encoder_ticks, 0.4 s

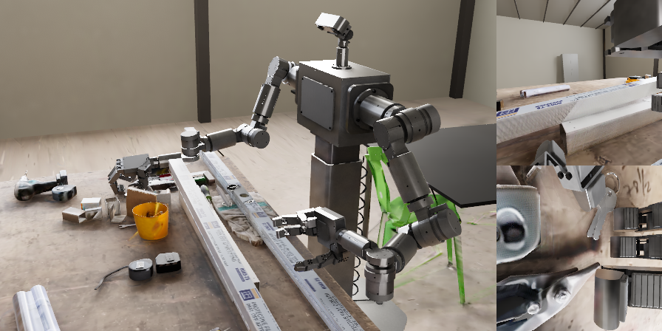R joints -66 97 -97 60 85 17 81, 689 -400 5, 13 1 -99, -80 59 -10, 20, tips -60 -76 128, -63 -103 127, -38 -117 123, -6 -90 65. L joints -78 -54 -130 80 -120 -124 -7, 367 427 130, 93 1 -36, 13 -94 32, 129, tips -62 47 147, -95 192 126, -74 219 119, -11 105 32. Camera 943 1678 861, -32 -88 -34, -94 34 0
1297,3156,939,2730,3012,2241,2972,20,-60,-76,128,-63,-103,127,-38,-117,123,-6,-90,65,1159,1437,564,2958,683,638,1972,129,-62,47,147,-95,192,126,-74,219,119,-11,105,32

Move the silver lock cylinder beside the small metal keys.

1296,3158,940,2732,3013,2243,2967,36,-60,-74,130,-66,-108,131,-41,-124,129,-6,-90,64,1159,1437,564,2958,683,638,1972,129,-62,47,147,-95,192,126,-74,219,119,-11,105,32
